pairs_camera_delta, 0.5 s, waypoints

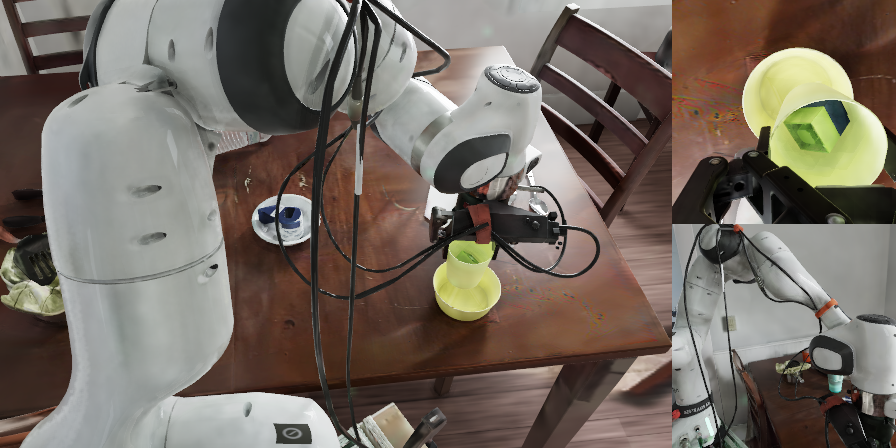R 221 51 964, 2 67 74, -100 -2 4, 76. Camera 876, 1 -68 -73

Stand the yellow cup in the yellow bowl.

position x=+11 y=-1 z=+7 rotation rx=-0.4 ry=-1.2 rz=+0.1 grip=-40
